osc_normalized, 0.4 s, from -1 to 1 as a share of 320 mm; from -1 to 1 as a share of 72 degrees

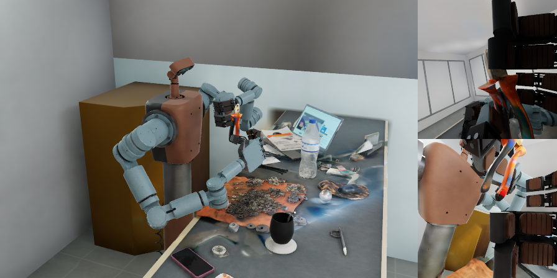R 344 -120 269, -85 52 1, -51 -85 15, 70, tips -74 -65 114, -91 -146 119, -68 -159 116, -14 -82 62, 5 -92 52. L 312 -89 331, 86 -51 2, -50 -84 22, 39, tips -71 78 104, -78 129 113, -54 138 112, -12 83 61, 8 92 54. Base. Head -6 49. Camera 762 -1672 850, -32 88 -34, 94 34 0

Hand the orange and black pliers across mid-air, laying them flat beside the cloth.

[-0.043, 0.016, 0.010, 0.006, 0.001, 0.004, -0.18, -0.002, 0.011, 0.006, -0.016, -0.030, -0.002, -0.015, -0.030, -0.004, 0.000, 0.000, 0.000, 0.000, 0.000, 0.000, 0.000, 0.000, 0.000, 0.000, 0.000, 0.000, 0.84, 0.000, 0.000, 0.000, 0.000, 0.000, 0.000, 0.000, 0.000, 0.000, 0.000, 0.000, 0.000, 0.000, 0.000, 0.000, 0.000, 0.000, 0.000, 0.000, 0.000]
